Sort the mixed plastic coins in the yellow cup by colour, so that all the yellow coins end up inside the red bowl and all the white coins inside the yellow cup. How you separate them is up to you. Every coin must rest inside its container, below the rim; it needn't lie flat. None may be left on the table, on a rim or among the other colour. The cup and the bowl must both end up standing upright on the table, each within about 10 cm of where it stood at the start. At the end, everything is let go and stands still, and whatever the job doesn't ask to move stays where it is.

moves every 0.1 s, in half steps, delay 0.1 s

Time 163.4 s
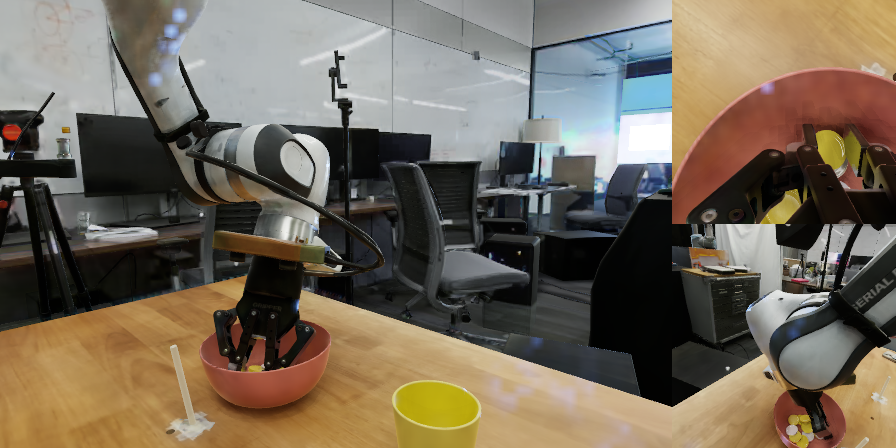C508 R474571375482586453402488516028e436432333

R512464520500500500472
R520454525510500496490
R526450522519498493490
R531454515537496488490
R534460507550494484490
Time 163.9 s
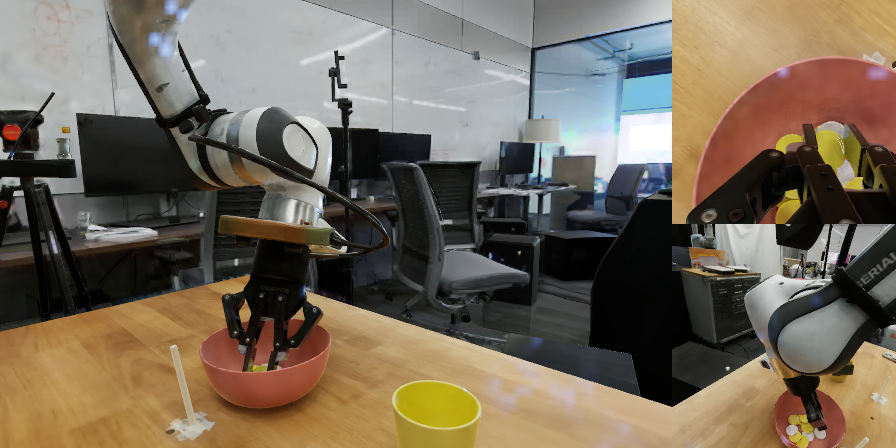C508 R478566380487591461401492515028e435427329

R529468493556494483490
R522470486558494482490
R512478484552494485490
R502486486545494489490
R496506488530496495490
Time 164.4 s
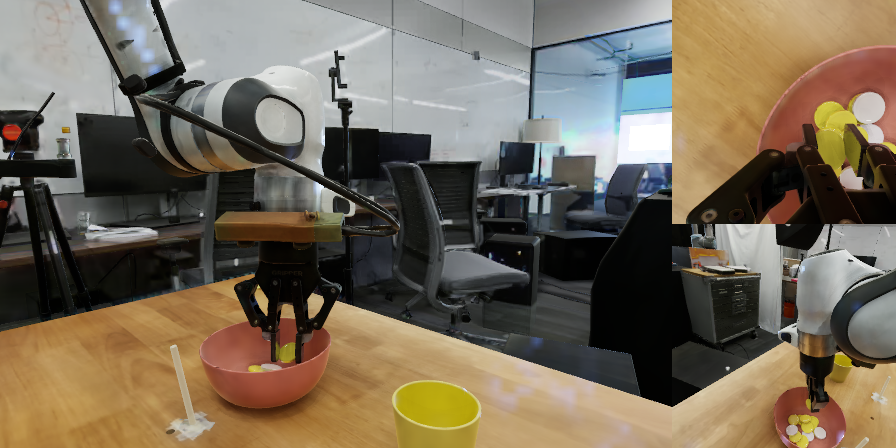C508 R486562381501600495401501510028e433417319

R497524492516498499490
R498524498509498503490
R501518504
R501514508503498504514
R503512508503500504512
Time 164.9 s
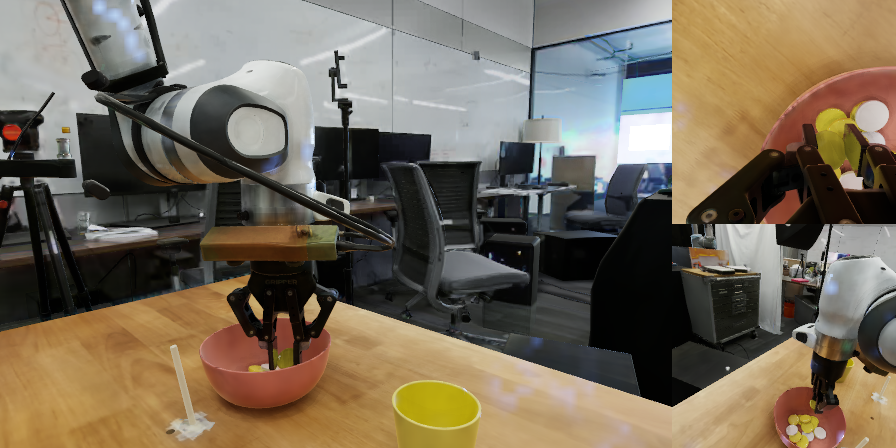C508 R485563379502600500400502510028e433415316

R503512508502500502512
R503510508502500502506
R505508505
R505506505
R505502505
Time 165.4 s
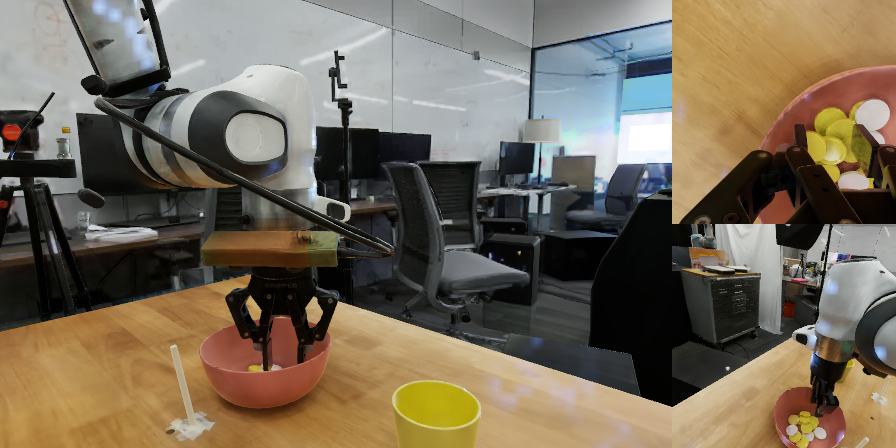C508 R485565380500600501400500509040e433416316

R505500503
hold
hold
hold
R498478498
